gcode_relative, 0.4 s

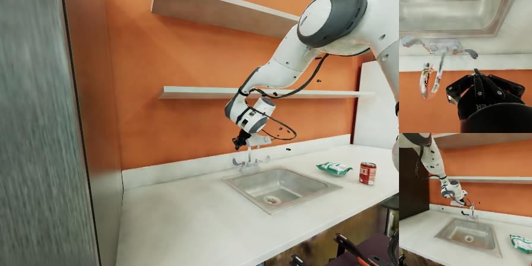R 728 -89 292, 68 0 -74, 0 100 -1, 0. Camera -49 456 513, 92 -37 -13, -38 -93 -4

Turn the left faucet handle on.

G91 G1 X39.3 Y12.5 Z-17.2
